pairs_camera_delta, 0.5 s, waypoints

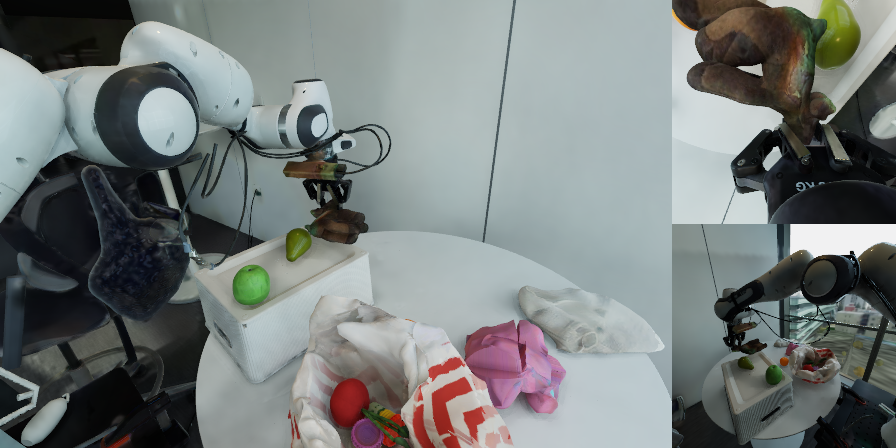R -12 -41 935, 15 83 54, -90 -11 42, 48. Camera 596, -8 -90 -43

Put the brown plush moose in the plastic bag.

position x=-11 y=-5 z=-17 rotation rx=-2.5 ry=-1.2 rz=+1.4 grip=-39
